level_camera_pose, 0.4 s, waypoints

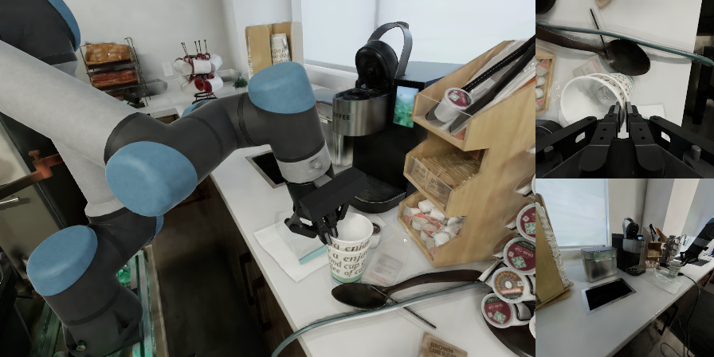R 70 351 396, 22 97 12, -88 26 -39, 7. Camera 490, -5 49 87, 99 11 0
R518588349522597512412526461007

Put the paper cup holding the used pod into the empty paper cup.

R518588349523597512412526461018
